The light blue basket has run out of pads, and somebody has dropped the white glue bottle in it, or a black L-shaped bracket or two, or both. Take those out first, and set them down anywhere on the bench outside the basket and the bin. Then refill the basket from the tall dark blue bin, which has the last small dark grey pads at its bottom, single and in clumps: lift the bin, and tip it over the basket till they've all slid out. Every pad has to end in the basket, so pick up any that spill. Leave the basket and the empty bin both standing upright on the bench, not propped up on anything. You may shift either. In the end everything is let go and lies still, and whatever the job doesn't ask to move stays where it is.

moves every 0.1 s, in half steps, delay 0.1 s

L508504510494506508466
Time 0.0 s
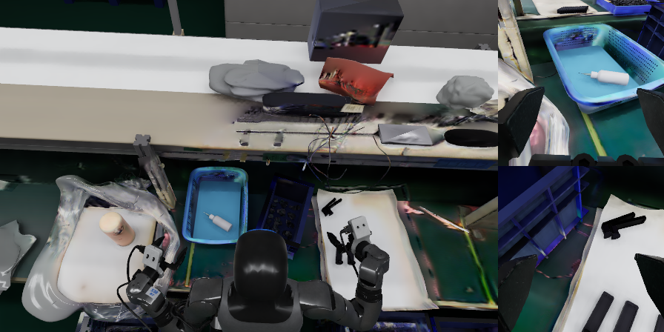C558 R582728337469563572594510532082e585724271 L445732326538526589592495462082e459741263

L516508522489514518466
L530518541480526536479
L540526552475534551500e429458513
L549536560473544559500e416446528
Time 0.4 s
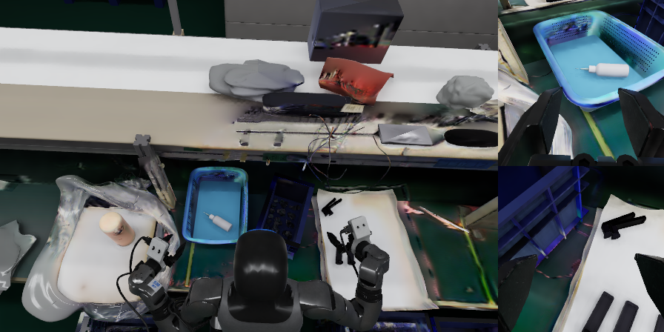C558 R582728337469563572594510532082e585724271 L450733333543542580586508450049e453737266

L556540561476550563500
L557542559482556559500
L550542557486558559500
L549544551489562556500
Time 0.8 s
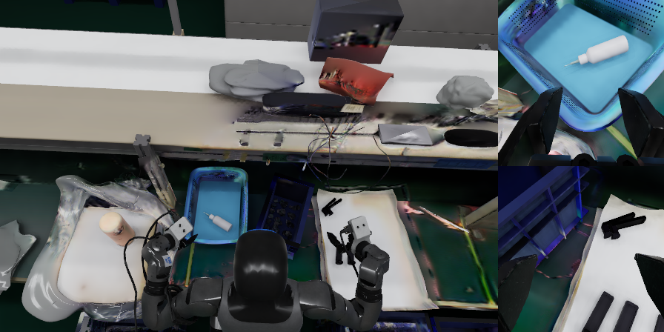C558 R582728337469563572594510532082e585724271 L461739343545568558557528422049e441727276

L549544547492564553500
L551546538494566546500
L551548532494570538500
L543546522493564530500
